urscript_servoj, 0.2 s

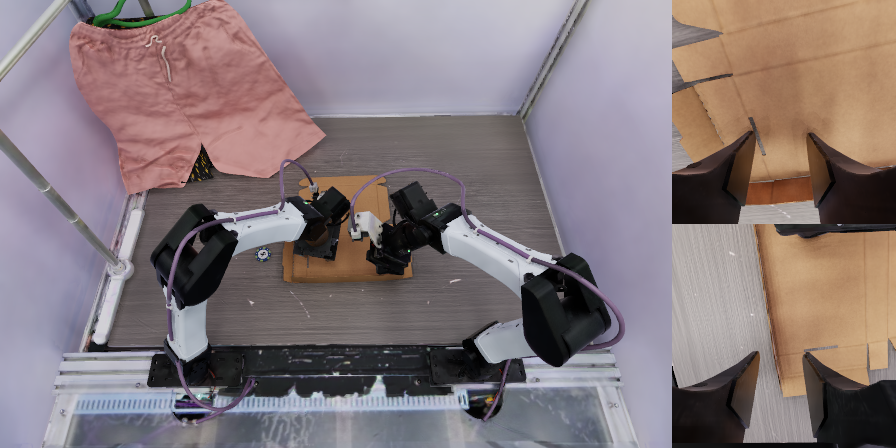R joints 31 80 49 -35 -29 -46, 220 -103 87, 6 60 -80, 99 -11 -1, 40. L joints -46 111 71 -35 -13 -33, 275 44 19, 34 -4 -94, -19 -98 -2, 49. Camera -170 -9 944, 50 0 -87, -1 -100 -1
servoj([0.5339, 1.3978, 0.8631, -0.6059, -0.5021, -0.8046]) # right
rq_move(142) # right
servoj([-0.8090, 1.9351, 1.2428, -0.6037, -0.2274, -0.5845]) # left
rq_move(116) # left

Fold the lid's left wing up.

servoj([0.4966, 1.3566, 0.8137, -0.4472, -0.2988, -0.4013]) # right
rq_move(141) # right
servoj([-0.8116, 1.9816, 1.2183, -0.5218, -0.2255, -0.5991]) # left
rq_move(114) # left
